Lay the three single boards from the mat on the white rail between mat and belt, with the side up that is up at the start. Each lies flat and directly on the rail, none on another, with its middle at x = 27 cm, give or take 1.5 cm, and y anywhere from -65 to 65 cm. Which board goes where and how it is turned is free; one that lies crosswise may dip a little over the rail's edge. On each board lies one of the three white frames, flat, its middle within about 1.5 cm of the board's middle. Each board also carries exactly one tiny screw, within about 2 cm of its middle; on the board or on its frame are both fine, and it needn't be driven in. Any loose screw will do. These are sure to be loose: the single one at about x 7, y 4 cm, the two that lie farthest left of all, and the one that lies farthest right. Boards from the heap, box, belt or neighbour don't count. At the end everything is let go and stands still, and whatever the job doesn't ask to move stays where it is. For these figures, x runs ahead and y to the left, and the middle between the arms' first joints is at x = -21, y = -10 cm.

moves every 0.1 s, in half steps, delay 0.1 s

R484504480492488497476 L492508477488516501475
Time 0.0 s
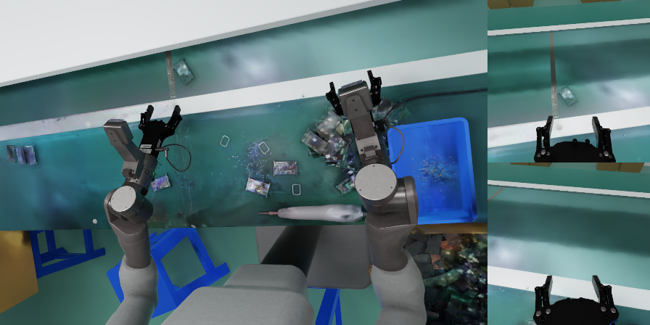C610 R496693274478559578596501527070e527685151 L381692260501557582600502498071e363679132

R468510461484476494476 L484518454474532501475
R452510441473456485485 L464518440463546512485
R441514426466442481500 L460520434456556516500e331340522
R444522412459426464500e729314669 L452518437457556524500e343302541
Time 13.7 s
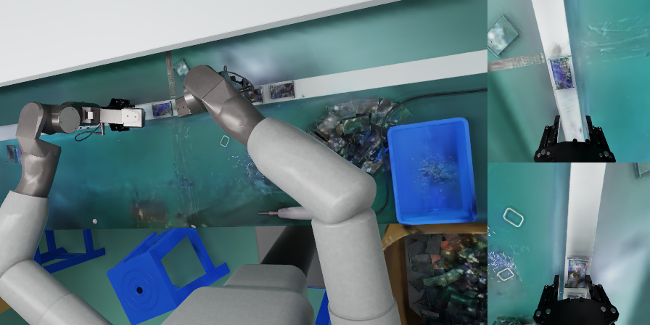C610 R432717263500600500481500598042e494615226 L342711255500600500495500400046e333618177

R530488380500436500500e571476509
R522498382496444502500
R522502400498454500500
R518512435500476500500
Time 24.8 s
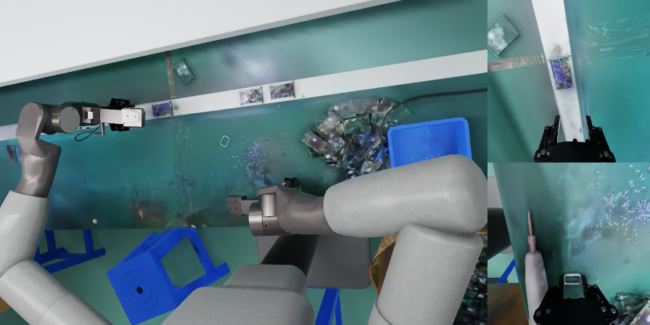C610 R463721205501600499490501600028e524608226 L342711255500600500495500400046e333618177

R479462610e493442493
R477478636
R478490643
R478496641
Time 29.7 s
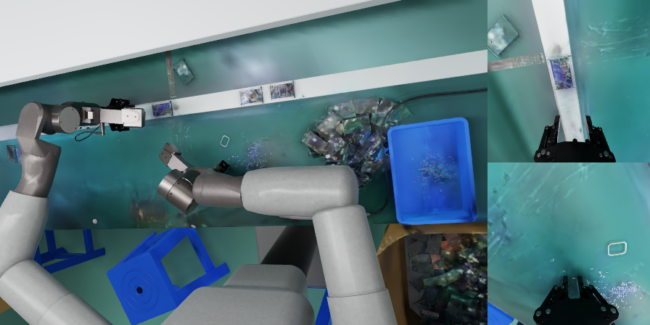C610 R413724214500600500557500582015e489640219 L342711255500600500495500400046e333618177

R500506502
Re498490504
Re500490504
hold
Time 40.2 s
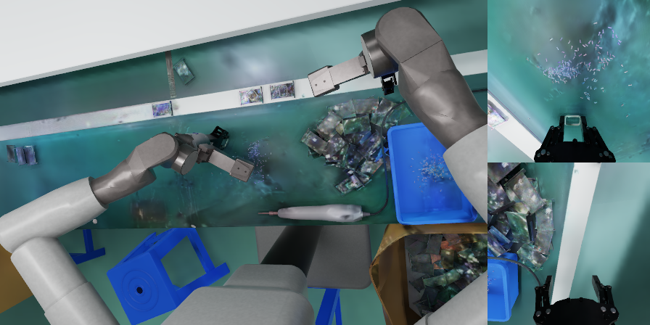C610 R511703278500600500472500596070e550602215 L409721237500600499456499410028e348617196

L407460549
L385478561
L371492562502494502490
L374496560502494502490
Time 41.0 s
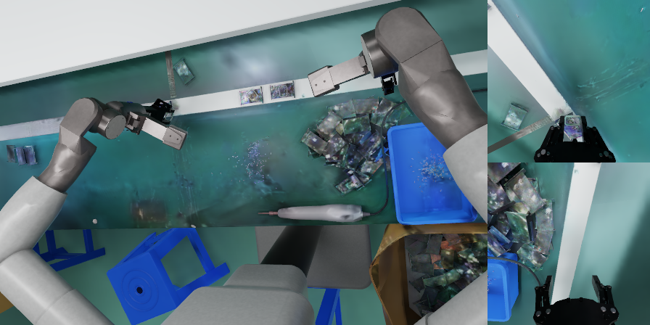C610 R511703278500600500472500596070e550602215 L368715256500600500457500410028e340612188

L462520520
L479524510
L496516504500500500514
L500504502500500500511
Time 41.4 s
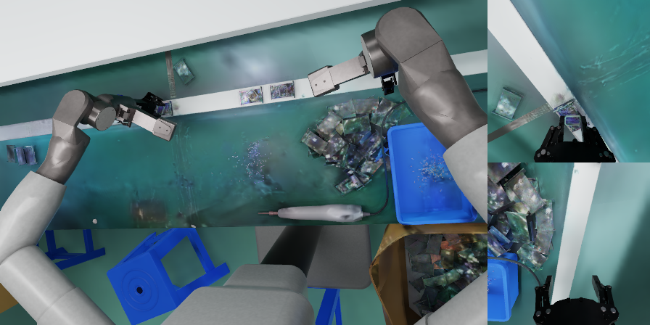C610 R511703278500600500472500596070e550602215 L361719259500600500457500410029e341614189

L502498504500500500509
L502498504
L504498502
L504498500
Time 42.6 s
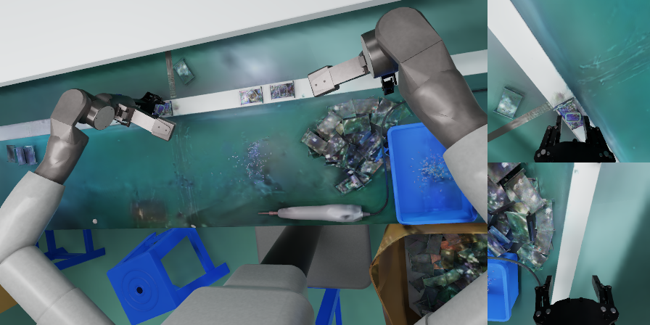C610 R511703278500600500472500596070e550602215 L362716259500600500460500408034e340613188

L571494414500446498485
L582494406500430500500
L582496404500426500500
L577500407500424498500
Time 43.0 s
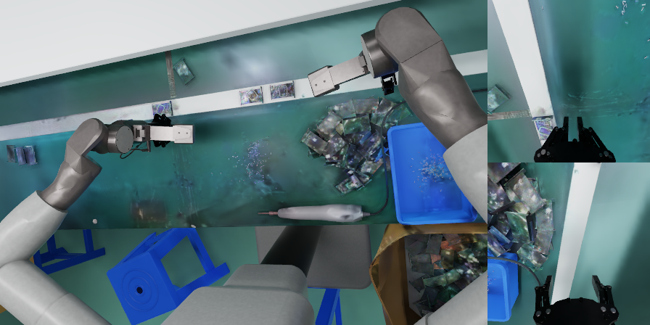C610 R511703278500600500472500596070e550602215 L375715242499600500505500400015e335613180

L578502403498424498500
L580502401498426498500
L575508409500442498500
L564508406501438506500e519462534
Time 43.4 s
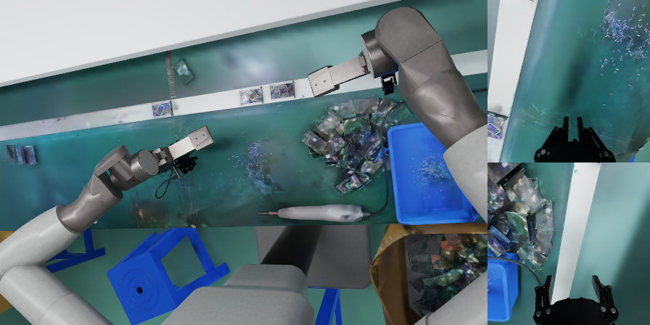C610 R511703278500600500472500596070e550602215 L391715227504600500549498413015e333619177

L550518402497450510500e522466538
L533528405495460514500e524472541
L508524422492470515500e519478532
L493516447495484514500e512486519
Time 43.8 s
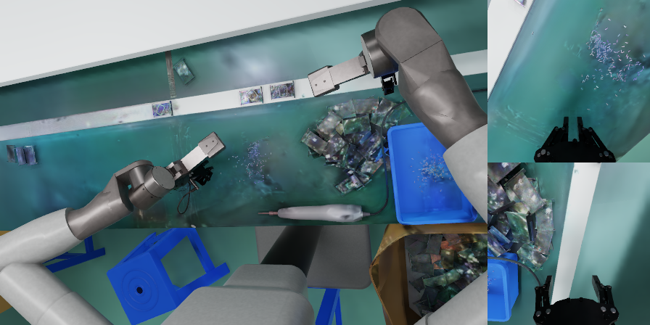C610 R511703278500600500472500596070e550602215 L400718217504600502566498425015e335616181

L493504485499500506500
L496500504
L496500502
hold
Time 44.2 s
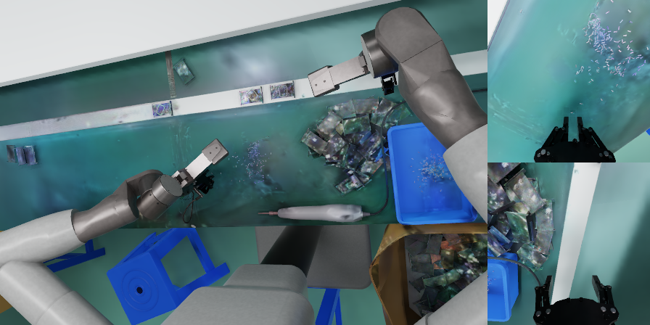C610 R511703278500600500472500596070e550602215 L400719213501600500569500427015e336615183

hold
L498512500500510500500
L498524500500518500500
L501526494498512500500
L500522496e516484522
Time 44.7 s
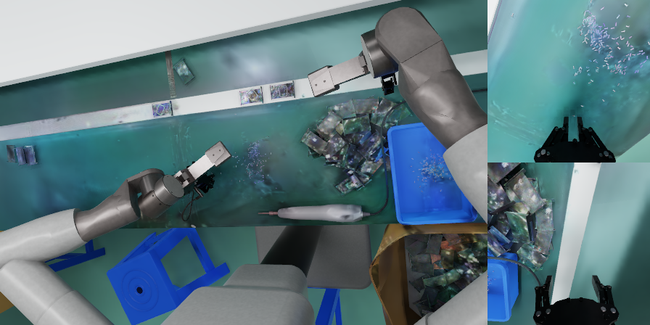C610 R511703278500600500472500596070e550602215 L399721213500600501563500422015e337615183

L500518496e518476524
L494510501
L498506500
hold
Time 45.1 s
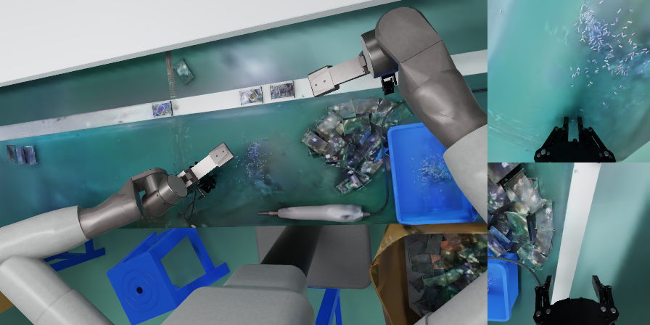C610 R511703278500600500472500596070e550602215 L399724213500600500562500422014e339613186

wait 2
L500504500500500500495
L500506500500500500495
L500506498500500500488
L498504498498500500491
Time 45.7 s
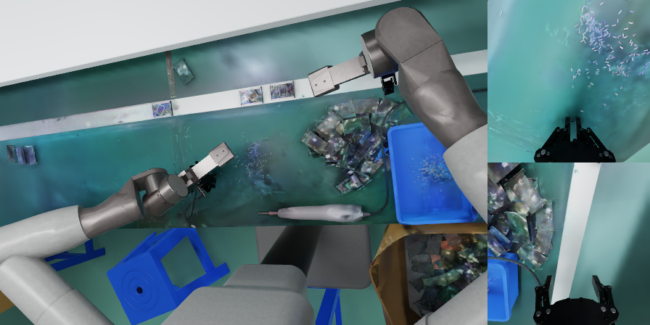C610 R511703278500600500472500596070e550602215 L400725213500600501562500421006e339613187

Le505490507
Le505490507
hold
hold
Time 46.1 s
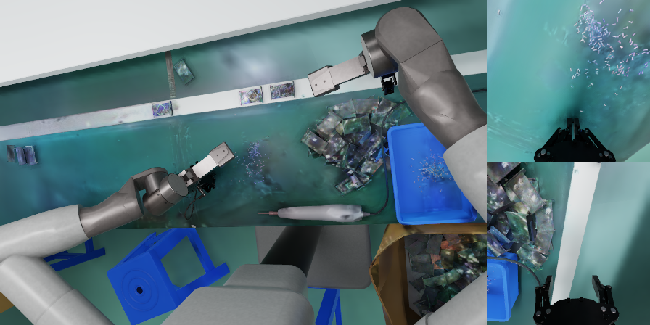C610 R511703278500600500472500596070e550602215 L400725213501600500562500421004e340612187

hold
L500488500
L500474500
L484454523502506500497
L469444545502512500497
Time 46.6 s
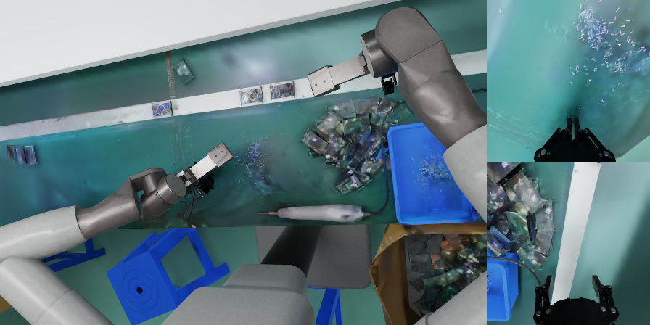C610 R511703278500600500472500596070e550602215 L399722213500600499561499421004e339611186

L444456577504518500497
L426472597504524500497e503452492
L412488600500526500497e512452505
L409492604500530502497
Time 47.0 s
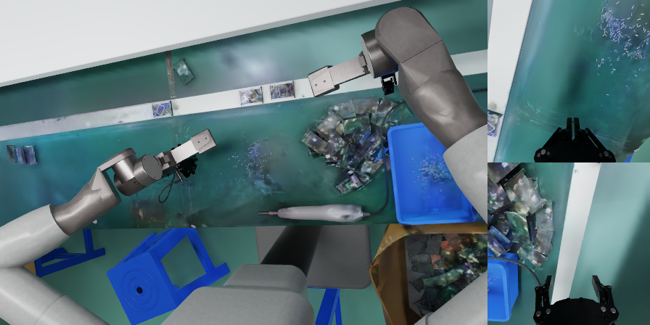C610 R511703278500600500472500596070e550602215 L388715227501600500547499412004e338604183

L410496600502528504497
L414496598502526504497e512506517
L423498585500520502497e505528515
L438504574500514498497
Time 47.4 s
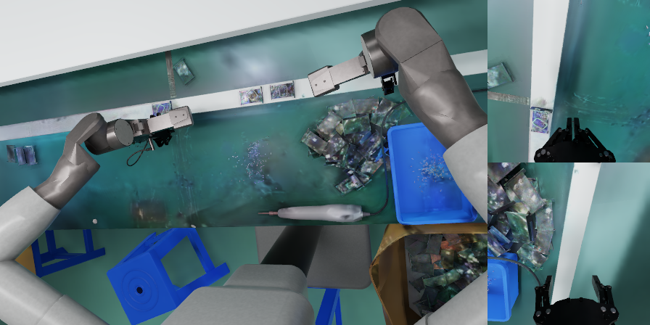C610 R511703278500600500472500596070e550602215 L371715247500600500527500404004e342600187

L450510559500510500497
L459514550
L473520528e499542508
L485522515e492544497
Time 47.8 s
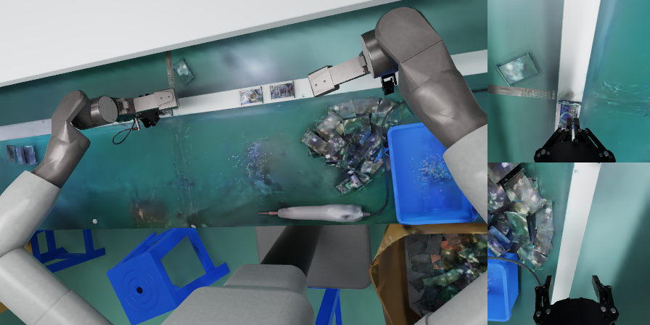C610 R511703278500600500472500596070e550602215 L361717259500600500521500402004e344605191

L502514504500500496514
L502502502500502498511
L500496502500500500508
hold
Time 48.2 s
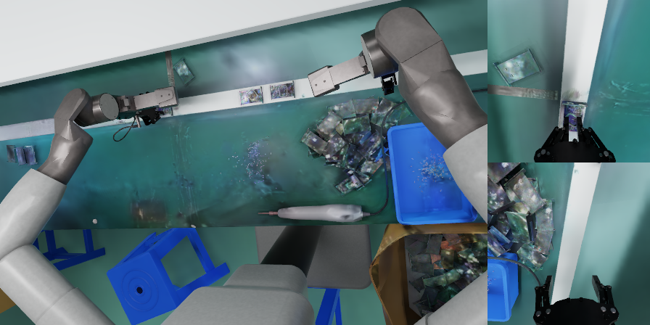C610 R511703278500600500472500596070e550602215 L360720260500600500521500402013e343610191

hold
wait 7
L500486500
L500472498
L527478472500496500500
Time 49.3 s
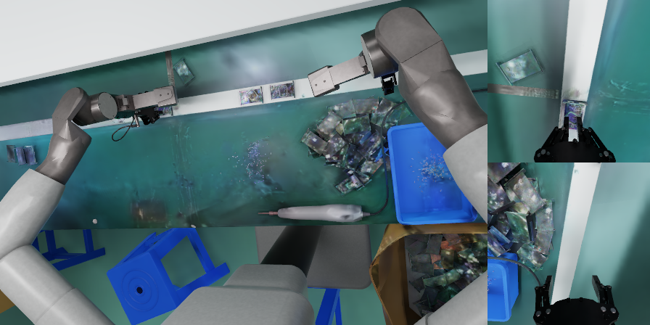C610 R511703278500600500472500596070e550602215 L361717260500600500521500402014e343609190

L554490443500492500500
L585498416500486498500e467510463
L596496407500482498500e469522463
L604500400498480498500
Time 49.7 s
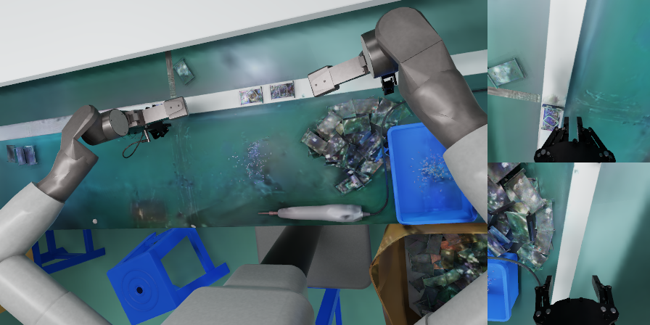C610 R511703278500600500472500596070e550602215 L371715248499600500530501405014e338609185

L604500400500480498500
L602502400500480498500
L602502398498482498500
L589506408498488498500
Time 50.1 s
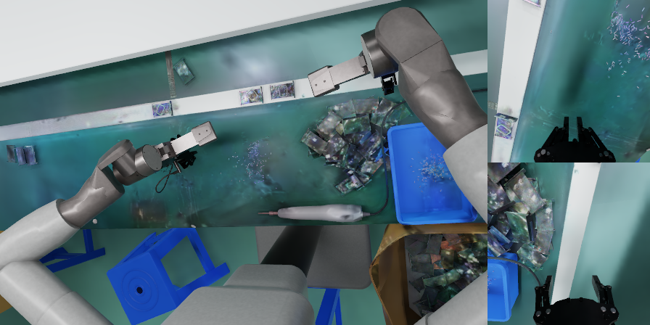C610 R511703278500600500472500596070e550602215 L392715229500600500546500411014e336616182

L577508415500490502500
L559518429500494502500e523504530
L543528446e525500531
L514518475
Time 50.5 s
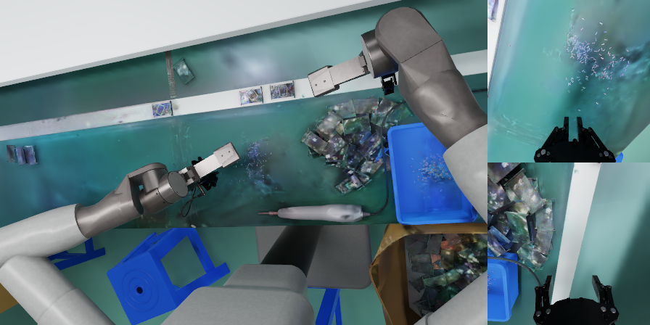C610 R511703278500600500472500596070e550602215 L405717215501600501552500415014e339616186

L501506494
hold
hold
L498512498
L498522498
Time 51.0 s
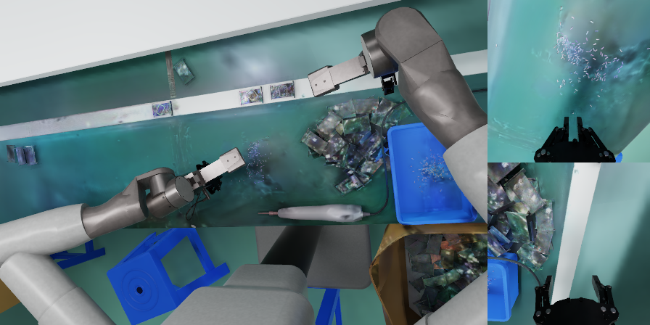C610 R511703278500600500472500596070e550602215 L407719214501600501551500414014e341616189

L498526496e516488518
L498524496e520478522
L494516501
L496512502
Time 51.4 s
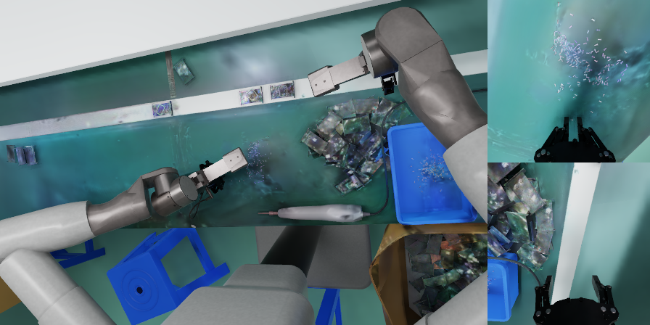C610 R511703278500600500472500596070e550602215 L407724213501600500551500414014e343614191

L500506500e511488511
L500504496e509488509
L496502496
L496502496
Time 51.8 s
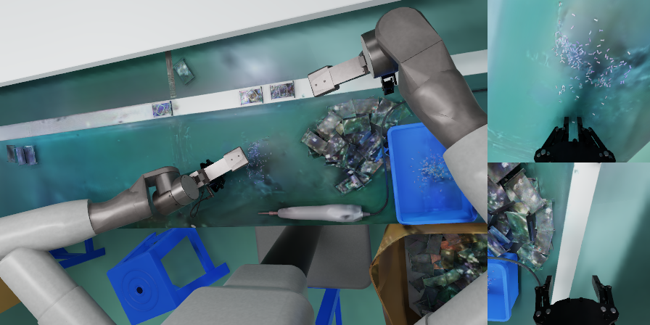C610 R511703278500600500472500596070e550602215 L407724214501600501551500414014e344613193

L496502496
L496502496
L498502498
L498502498
L498502498
L498502498
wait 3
L498504498498500502495
L498504498498500502495
L498504498500500500488
L500504498500500500491
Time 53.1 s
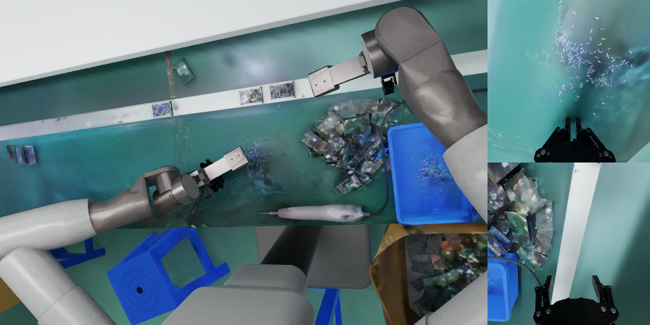C610 R511703278500600500472500596070e550602215 L406725214500600500551500414006e345612193

Le509488509
Le509488509
hold
hold
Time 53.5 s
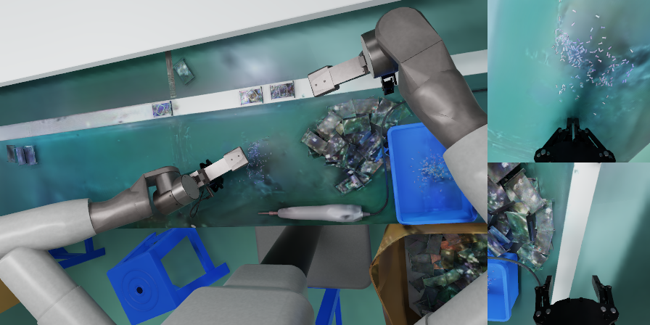C610 R511703278500600500472500596070e550602215 L406725214500600501551501414003e345611193

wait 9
L502488498
L502474498
L515454528500504498497
L529440557502510498497
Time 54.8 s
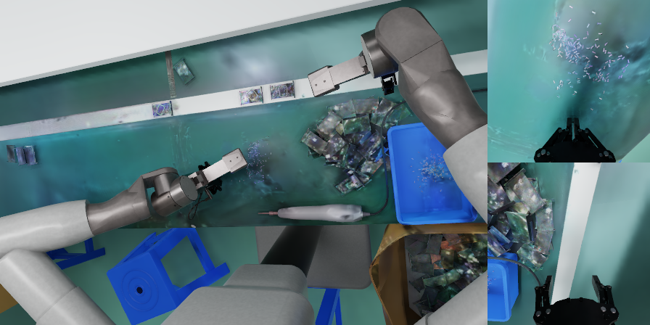C610 R511703278500600500472500596070e550602215 L406722213500600498551499414003e346609194

L545452599506516499497e554454539
L555470618506520499497e579458556
L554484628506522501497
L554492626504522500497
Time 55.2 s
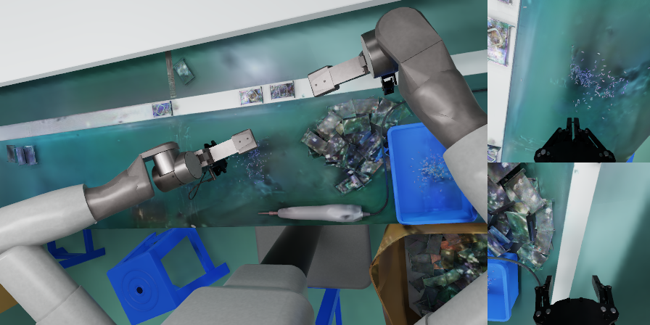C610 R511703278500600500472500596070e550602215 L414715230501600499540499408003e357602201

L556494622502520500497
L555494620502518500497
L548496607504516500497
L543500595504512500497
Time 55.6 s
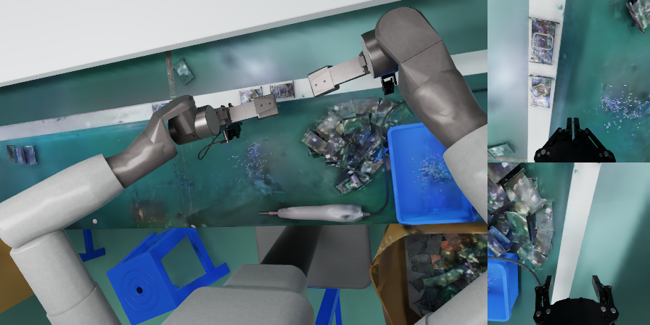C610 R511703278500600500472500596070e550602215 L425715253501600499525499403003e375602210

L537508574502508500497e553544517
L532512561e539554514
L529518533
L524518518
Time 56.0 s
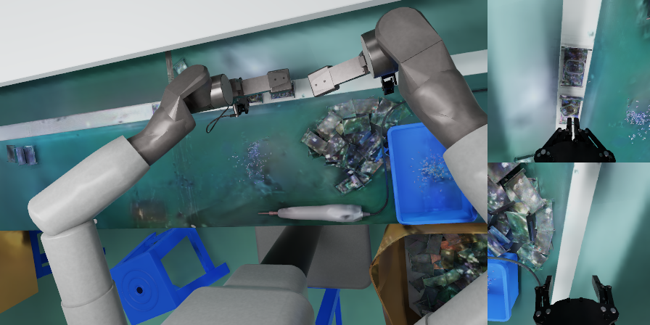C610 R511703278500600500472500596070e550602215 L430717267499600500520500402003e385608213

L513510509500500498514
L510502503500500498512e498512500
L508496503502500498508e494508499
L512496499
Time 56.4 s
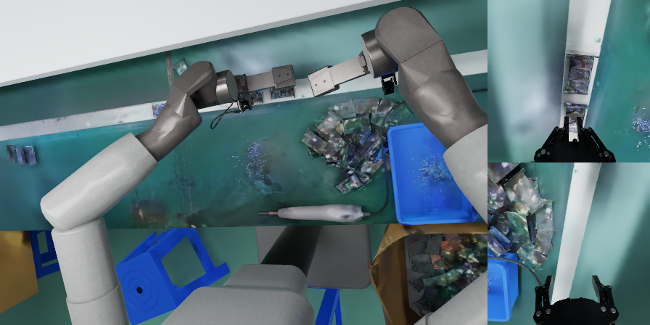C610 R511703278500600500472500596070e550602215 L431720268499600500521500402014e387612214

L510496501
L508496501
L508496501
L506496503
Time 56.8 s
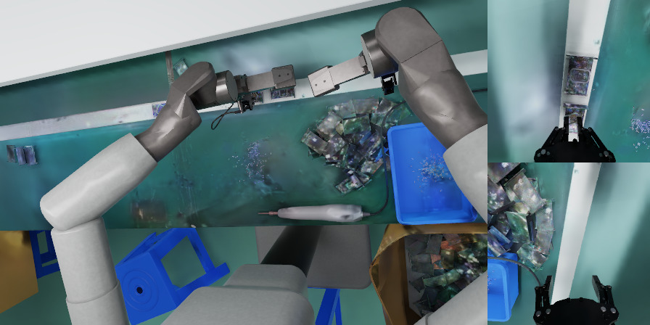C610 R511703278500600500472500596070e550602215 L431719268500600500521500402014e387612214

hold
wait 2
L500486500
L500472500
L481446492500508500540
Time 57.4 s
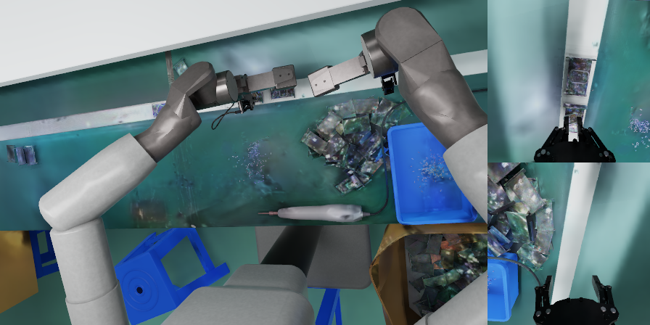C610 R511703278500600500472500596070e550602215 L432718268500600500520500402014e386610213

L459428484500518500540
L432440475500522502540e422450474
L415462466500522502524e411464467
L433484463498512498512
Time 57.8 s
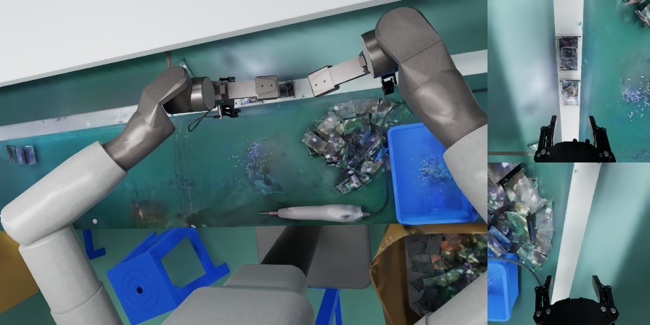C610 R511703278500600500472500596070e550602215 L423706265500600501507501400062e377601210

L448492473500506500500
L471500485
L488500495
hold
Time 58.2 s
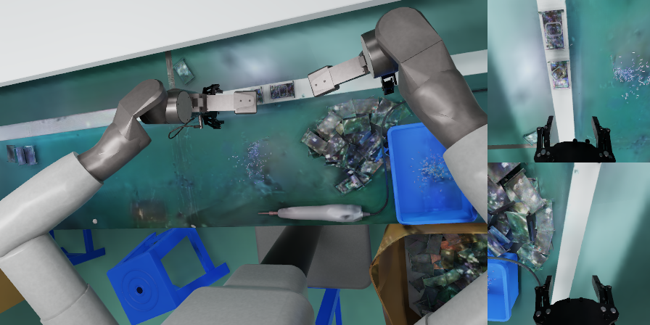C610 R511703278500600500472500596070e550602215 L414705260500600500503500400069e367598206

hold
hold
hold
hold
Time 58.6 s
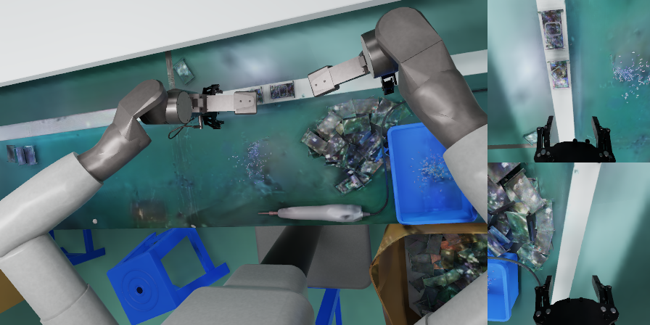C610 R511703278500600500472500596070e550602215 L414705260500600500503500400069e367598206

hold
hold
hold
hold
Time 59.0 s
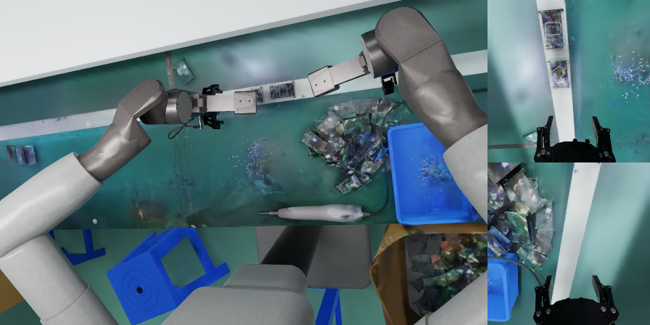C610 R511703278500600500472500596070e550602215 L414705260500600500503500400069e367598206

hold
hold
hold
hold
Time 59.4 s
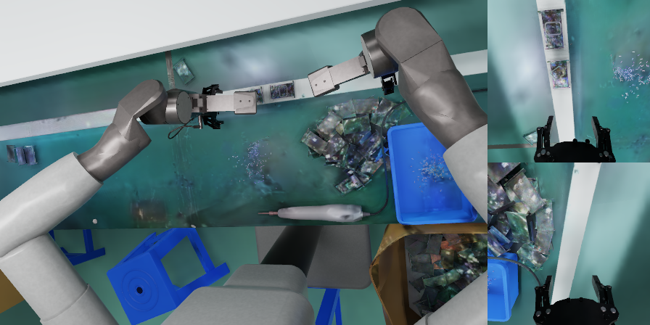C610 R511703278500600500472500596070e550602215 L414705260500600500503500400069e367598206

done
